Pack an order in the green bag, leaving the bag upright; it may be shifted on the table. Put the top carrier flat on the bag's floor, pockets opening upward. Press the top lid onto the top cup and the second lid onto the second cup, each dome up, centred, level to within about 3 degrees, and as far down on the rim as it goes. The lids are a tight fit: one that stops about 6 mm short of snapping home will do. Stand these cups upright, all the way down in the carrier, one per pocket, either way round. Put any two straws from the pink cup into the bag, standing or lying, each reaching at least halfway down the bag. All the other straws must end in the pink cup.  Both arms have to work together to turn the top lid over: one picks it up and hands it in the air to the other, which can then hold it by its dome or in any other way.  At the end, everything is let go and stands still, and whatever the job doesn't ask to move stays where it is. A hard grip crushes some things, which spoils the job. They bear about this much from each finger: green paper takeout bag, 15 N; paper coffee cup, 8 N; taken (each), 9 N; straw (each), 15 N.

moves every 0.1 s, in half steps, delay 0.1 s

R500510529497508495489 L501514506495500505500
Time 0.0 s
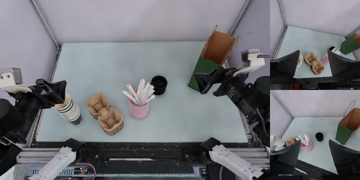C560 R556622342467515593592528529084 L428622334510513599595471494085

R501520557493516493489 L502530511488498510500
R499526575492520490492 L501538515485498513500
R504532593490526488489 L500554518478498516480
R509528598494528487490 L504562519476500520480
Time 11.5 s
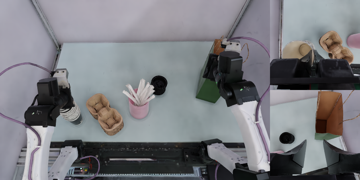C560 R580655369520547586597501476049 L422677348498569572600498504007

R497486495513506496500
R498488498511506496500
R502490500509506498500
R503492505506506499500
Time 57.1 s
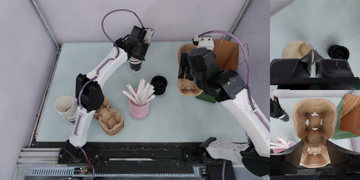C560 R553648367505551586600500495068 L505691419534573558586500449007

L563522512507506493500
L559520512507506493500
L549512512507504493500
L546502515510504492500
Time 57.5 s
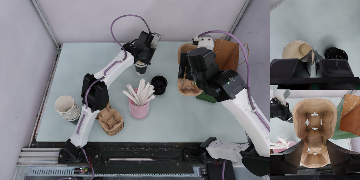C560 R553648367505551586600500495068 L513699418537574556584500445007

L542500514510504492500
L538498514507502493500
L534498513507502493500
L530496512507502493500
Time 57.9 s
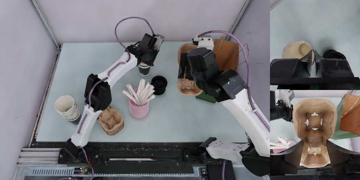C560 R553648367505551586600500495068 L518701419539573557583500444007

L525498507505502495500
L525498507505502495500
L527502507505502497500
L525500509505502495500
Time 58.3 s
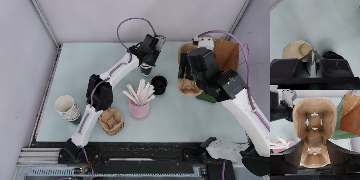C560 R553648367505551586600500495068 L520703419540572557582500443007

L519494508505500495500
L513488507505500495500
L511484508505500495500
L511484508505500495500
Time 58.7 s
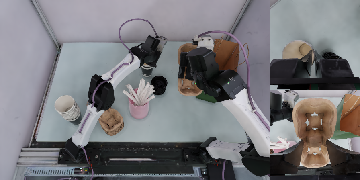C560 R553648367505551586600500495068 L521704419540572556582500442007

L511484508505500495500
L511486506505500495500
L509490506
L505496503
hold
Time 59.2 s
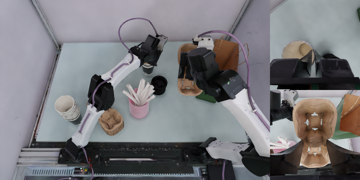C560 R553648367505551586600500495068 L522702420541570558582499442007

hold
hold
hold
R529498487496508501500 L500514500497500504500
R558498477489514502500 L500526502495500505500
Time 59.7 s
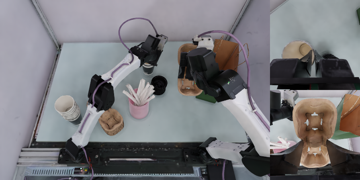C560 R553648367505551586600499494068 L523702420542570558582499442007

R584498466485520503500 L500538502495500507500
R563496468489512506500 L495538497493500507500
R557502460486510507500 L491540494492500509500
R555506460482508507500 L491536494492500509500
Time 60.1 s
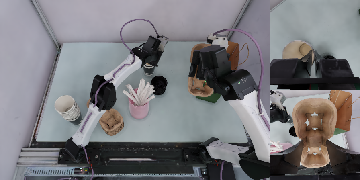C560 R566647364515553583598499482068 L524706422541571558582499442007

R567508458478510506500 L491540496492500509500
R549508467483506505500 L491536496492500509500
R549510471480502506500 L487542493492500509500
R551510478478502508500 L487550493492500511500
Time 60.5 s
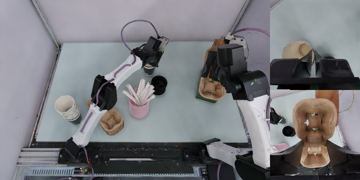C560 R577646360523559578596500472068 L524707422541571558582499442007

R569506483476506508500 L485560491492500511500
R562510514474502509500 L485560491492500511500
R540516545471492511500 L485560491492500511500
R528518567471488513500 L482558490489500512500
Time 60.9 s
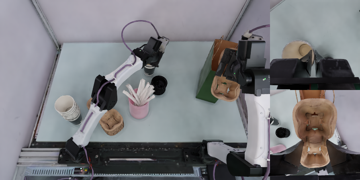C560 R591645358529565570592500461068 L525708423542570558582500442007

R517520581475486511500 L480558488487500512511
R512520584478486510500 L478556488487500512511
R506514571484488509500 L480556486487500512509
R509502569492490509500 L482542488490500510500
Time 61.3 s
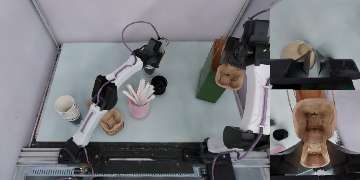C560 R596647372526574562593498463068 L525711422540572557582500443017

R512504572495492507500 L489514492495500505500
R509508559495492507500 L491510494
R510512565497492505500 L491510494
R511512567497492505500 L491510494
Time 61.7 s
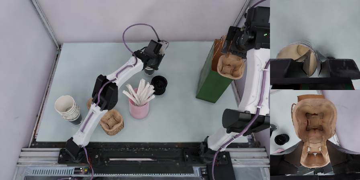C560 R600646384525575561593499463068 L524713422539573556582500442017

R507506556499492506500 L491508494
R512512565497492505500 L493504496
R512524565493492507500 L501490506
R506520550495494507500 L504482511507500497500
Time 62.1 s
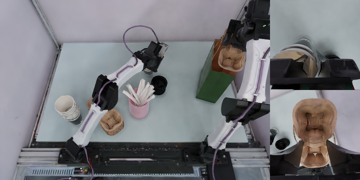C560 R604646394525574562593499464068 L523717419537577553582500442017

R500548533484494509500 L506480511507500495500
R490574508473494513500 L506480511507500495500
R487580502473494515500 L506482511507500495500
R487588502473494515500 L504482511505500495500
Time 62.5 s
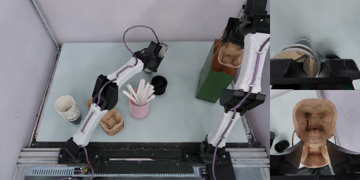C560 R606652400524578558593498464068 L523717419537577553581501442017

R487598502475494513500 L504482509505500497500
R489596504483494513500 L503486507
R488586508494496509500 L501486504
R490568510509496506500 L501488504
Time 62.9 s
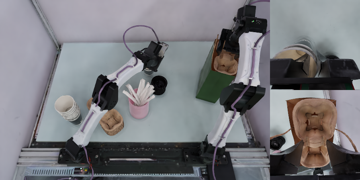C560 R605670398519589542594496465068 L523716420537576554581501442017

R491554515518496503500 L501490504
R490554518520496504500 L501490504
R491544523518496503500 L500492502
R493556525516496503500
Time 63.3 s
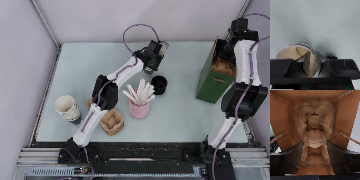C560 R605683397519589541594497465068 L524714421538574555581501442017

R492566521513496505500 L496508497
R491560515511496504500 L496508497
R489560516513496505500 L496508497
R490558518516496503500 L497508495
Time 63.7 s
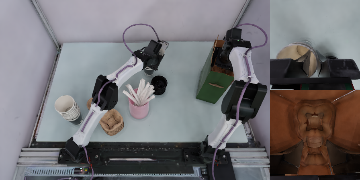C560 R605695397518590540594497465068 L524714421539574555581501442017

R491556516514496503500 L496508497
R489560516513496505500 L497508495
R490560518513496505500 L497508495
R489564516511496504500 L497508495
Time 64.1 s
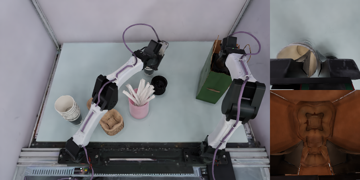C560 R605706398518589542594497465068 L524714421538574555581501442017

R489560514509496504500 L498506498
R489552516509496504500
R489548514507498505500
R488548510503498505500
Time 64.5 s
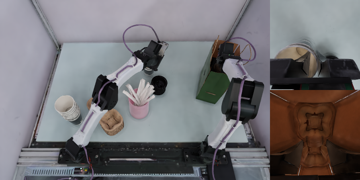C560 R605714398519587545594498465068 L523715421538575554581501442017

R486540507501496506500
R487540504499496506500
R485538501499496506500
R486540499499496506500
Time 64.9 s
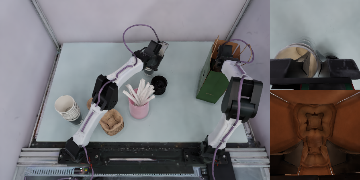C560 R605717400519587546594498465068 L523715421538575554581501442017

R484542499499496506500
R484544497499496506500
R484540499499496506500
R484534497496496507514
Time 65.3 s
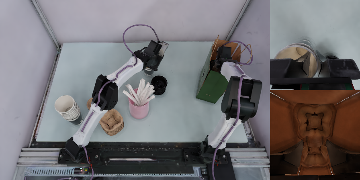C560 R605720400519586547594498465068 L523715421538575554581501442017

R484528499496496507508
R484526497496496507506
R484524497496496507500
R484522497497496505500
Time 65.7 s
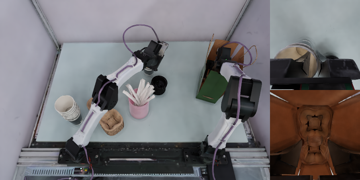C560 R605721400519586547594498465076 L523715421538575554581501442017

R486520497499498506500
R487518495
R491514494
R495508495
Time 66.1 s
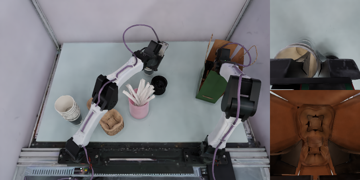C560 R604723400518587547594499466075 L523715421538575554581501442017

R496506497
R496504497
R497504495
R499504496
R498504498
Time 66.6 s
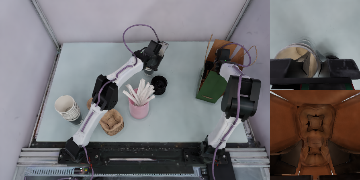C560 R604723400517587547594500466075 L523715421538575554581501442017

R498504498
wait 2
R498466498 L501460496503500495500
R498432498 L499420494508502491500
R498390498502500498500 L495396464503510495500
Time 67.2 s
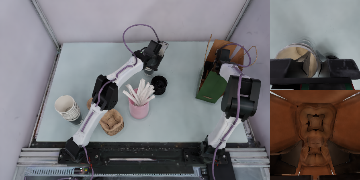C560 R604723399517587546594500466075 L523715421538575554581501442017

R501344506509500496500 L492372435498518500500
R500358508513498494484 L494376440500516498500
R498358500515498495484 L497402434496518499500
R496366491513498494488 L498442428491520504500
